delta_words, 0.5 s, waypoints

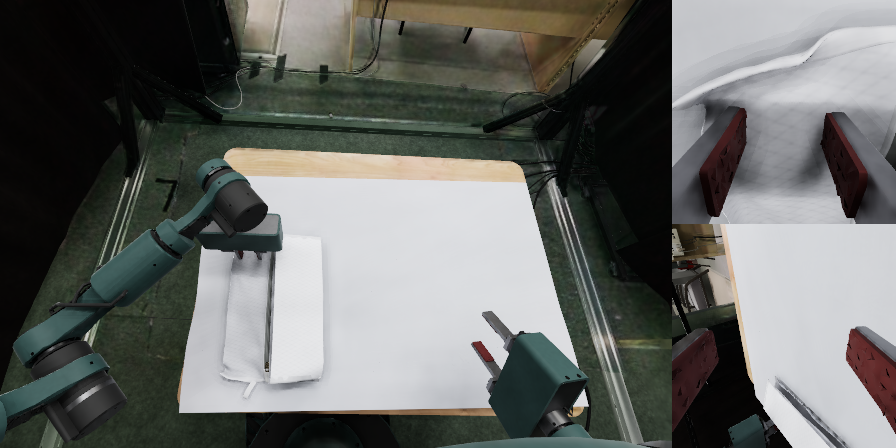R 282 546 53, -16 60 78, 0 79 -61, 60. L -147 670 226, 0 100 -8, 100 0 -2, 33. Base. Head -9 66. Camera 684, 5 91 41, 100 -6 0

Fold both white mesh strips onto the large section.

R right 0 tipaway 0 close 1 L right 1 away 10 tipaway 0 close 1 B500500501 E500498
